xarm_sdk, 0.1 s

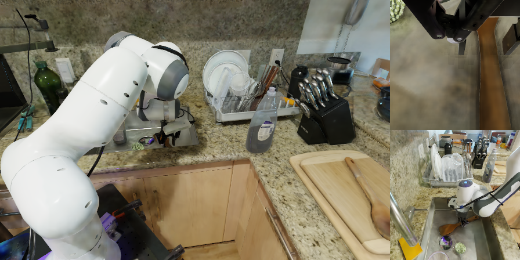R 528 341 27, -4 2 -100, 98 -19 -4, 53. Camera 9 -397 739, 57 59 -57, 72 -70 0
arm.set_servo_cartesian([527.9, 340.9, 26.5, -177.7, -1.0, 78.9])
arm.set_gripper_position(510)

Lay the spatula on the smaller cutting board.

arm.set_servo_cartesian([535.9, 341.3, 13.8, -180.0, 0.2, 78.3])
arm.set_gripper_position(515)
